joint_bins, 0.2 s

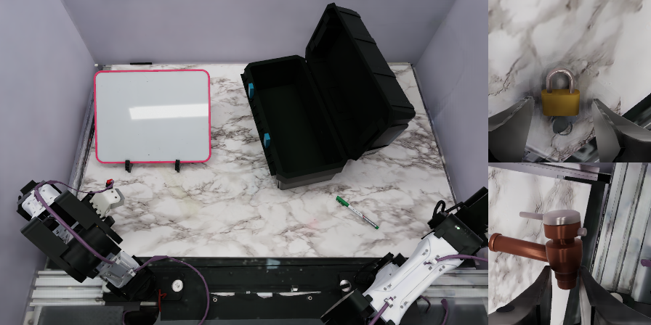R joints -54 34 36 -50 15 22, 85 -462 132, 17 -66 -73, -98 -19 -5, 25. L joints 51 85 44 -55 22 102, 147 449 22, 22 -30 -93, -76 -64 3, 59. Camera -157 43 956, 48 0 -88, 0 -100 0

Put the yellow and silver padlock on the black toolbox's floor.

154 129 139 116 132 130 0 128 128 128 128 128 128 160
